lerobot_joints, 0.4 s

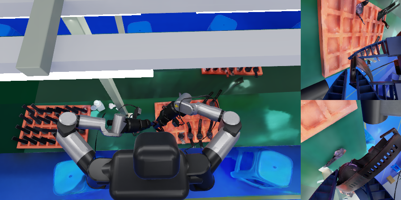R joints -67 -61 71 -104 68 -57 -112, 282 -41 186, -27 52 -81, -86 25 44, 44. L joints -80 65 -99 -131 -142 -20 147, 276 -24 193, 15 -71 -69, 13 -68 73, 15. Camera 28 -13 1344, 35 0 -94, -2 -100 -1
{"right_j1.pos": -67.4, "right_j2.pos": -61.3, "right_j3.pos": 70.9, "right_j4.pos": -104.4, "right_j5.pos": 68.4, "right_j6.pos": -57.3, "right_j7.pos": -112.4, "right_grip.pos": 43, "left_j1.pos": -80.3, "left_j2.pos": 64.9, "left_j3.pos": -99.4, "left_j4.pos": -130.5, "left_j5.pos": -141.7, "left_j6.pos": -20.0, "left_j7.pos": 147.0, "left_grip.pos": 15}

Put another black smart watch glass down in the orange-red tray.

{"right_j1.pos": -67.4, "right_j2.pos": -61.3, "right_j3.pos": 70.9, "right_j4.pos": -104.5, "right_j5.pos": 68.1, "right_j6.pos": -57.2, "right_j7.pos": -112.6, "right_grip.pos": 0, "left_j1.pos": -82.7, "left_j2.pos": 65.0, "left_j3.pos": -101.7, "left_j4.pos": -130.7, "left_j5.pos": -144.4, "left_j6.pos": -18.8, "left_j7.pos": 143.0, "left_grip.pos": 30}
